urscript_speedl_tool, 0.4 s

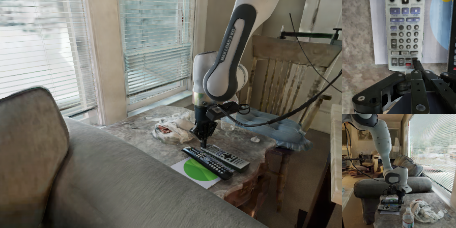R 130 461 734, 4 100 -4, -79 0 -61, 0. Camera 491, 0 41 91, 100 -1 0

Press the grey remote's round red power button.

speedl(in_tool([0.043, 0.030, -0.116, 0.00, 0.00, 0.00]), a=5)
rq_move(255)
